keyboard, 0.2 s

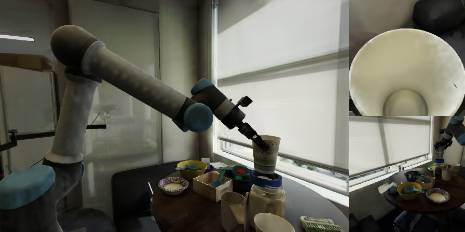R 293 138 560, 69 70 -17, -22 -1 -97, 79. Camera 417, 0 6 100, 100 2 0

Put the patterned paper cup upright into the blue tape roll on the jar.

> f18
